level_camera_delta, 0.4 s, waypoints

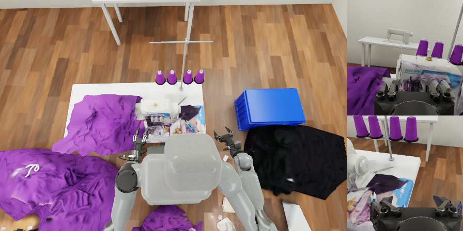R 339 1190 288, -24 60 77, 96 0 30, 89. L -207 1175 287, 10 21 97, 99 -15 -7, 49. Camera 1403, 1 95 31, 100 -1 0

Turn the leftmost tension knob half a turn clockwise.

L521518509505490444485
